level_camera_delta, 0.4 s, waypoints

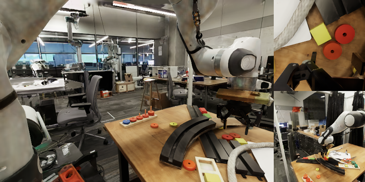R 385 275 495, 0 100 0, -73 0 68, 62. Camera 305, -1 21 98, 100 3 0

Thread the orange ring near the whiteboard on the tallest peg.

R500514500500500500501
